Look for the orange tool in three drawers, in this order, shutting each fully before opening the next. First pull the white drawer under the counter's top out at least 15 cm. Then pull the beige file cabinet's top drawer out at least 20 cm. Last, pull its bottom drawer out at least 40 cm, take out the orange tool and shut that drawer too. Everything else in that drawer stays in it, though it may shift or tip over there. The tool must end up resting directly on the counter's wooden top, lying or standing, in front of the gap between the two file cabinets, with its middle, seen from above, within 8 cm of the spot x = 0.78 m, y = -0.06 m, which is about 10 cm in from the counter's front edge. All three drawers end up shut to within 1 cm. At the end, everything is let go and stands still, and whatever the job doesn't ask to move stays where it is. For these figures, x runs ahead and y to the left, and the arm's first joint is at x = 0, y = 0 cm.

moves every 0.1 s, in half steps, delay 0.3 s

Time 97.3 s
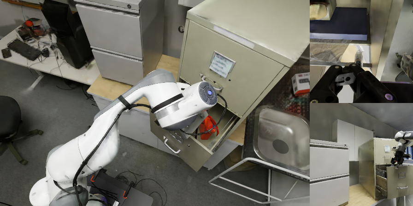C555 R509675354468590531431501427059e432646281

R502498496
R504498497
R504498497
hold
hold
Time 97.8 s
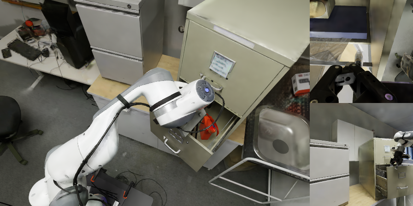C555 R508675355468590530432500427059e432646281

hold
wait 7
R501502503500500500460
R500500500500500500460
R500500500500500500460
R500500500500500500460
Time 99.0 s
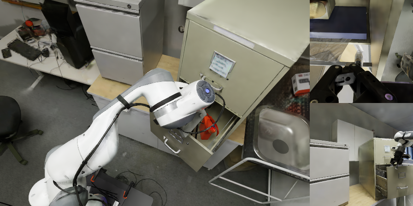C555 R508675355468590530431500427059e432646281

R500500500500500500463
R498500499500500500472
R491500491500500500481
R478500477499498502489
R461500459499498502489
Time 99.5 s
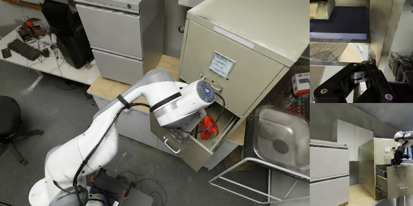C555 R508675355468590530431500427016e432646281

R442500439499498502489
R414500411
R388500384
R366500361499498506490
R353500347499496506490
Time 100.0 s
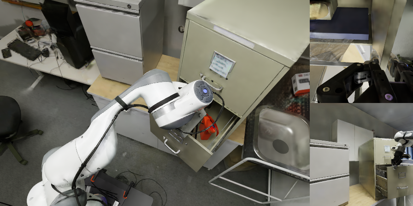C555 R508675354470590531431502428012e430646277

R347500340501496507490
R347498340501498507490
R359498352502498505490
R371498363
R391498385
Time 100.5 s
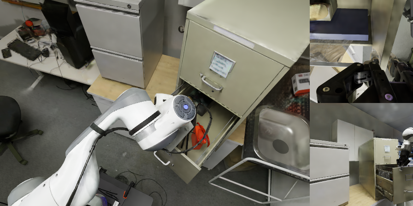C555 R493675338470591530431501428012e421645253

R410498405
R434498429
R454498451
R467498464
R474498472
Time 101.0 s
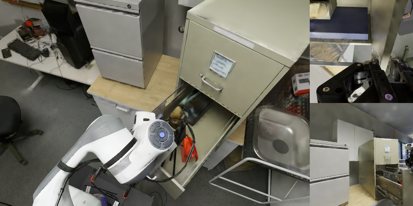C555 R477675322469590531431501427012e411651233

R477498474
R477498474
R477498474
R477498474
R478498477
R478498477
R478498477
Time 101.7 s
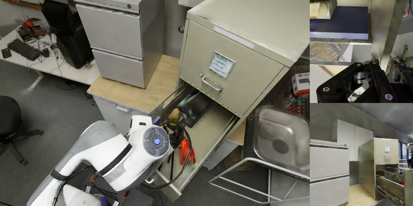C555 R475675319469590531431501427012e409653230

R480498478
R480498478
R480498478
R480498478
R480498478
R480498478
R480498478
R490498488497500501540
R500500500497500501540
R504482497497502501540
R510466498496502498533
R516434495494506499525
R523406494492508498516
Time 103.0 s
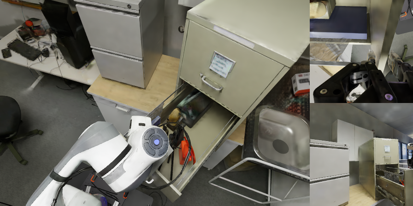C555 R474675319468590531431501428025e409653230

R555400500488516496508
R582402507485524494500
R624438518481534492500
R652472524475540491500
R670500529471542491500
